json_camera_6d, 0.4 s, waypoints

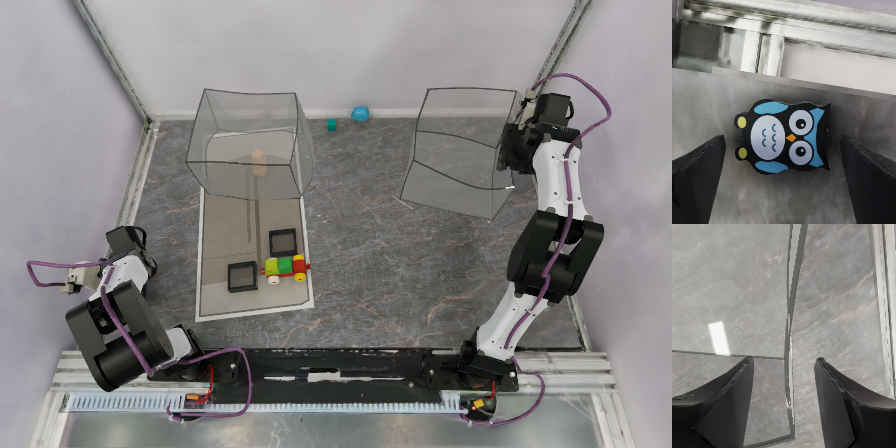R 418 -139 992, 12 -10 99, 98 17 -10, 46. L -497 184 981, -68 46 57, -16 -85 50, 84. Camera 966, -1 -49 -87
{"right": {"position": [0.418, -0.139, 0.992], "rotation": [0.157, -0.980, -0.120, 0.980, 0.169, -0.105], "gripper": 0.046}, "left": {"position": [-0.497, 0.184, 0.981], "rotation": [-0.719, -0.249, -0.649, -0.158, -0.850, 0.502], "gripper": 0.084}}

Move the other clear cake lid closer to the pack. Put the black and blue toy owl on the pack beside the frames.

{"right": {"position": [0.419, -0.130, 1.015], "rotation": [0.161, -0.977, -0.141, 0.978, 0.177, -0.110], "gripper": 0.047}, "left": {"position": [-0.497, 0.184, 0.981], "rotation": [-0.719, -0.249, -0.649, -0.158, -0.850, 0.502], "gripper": 0.085}}
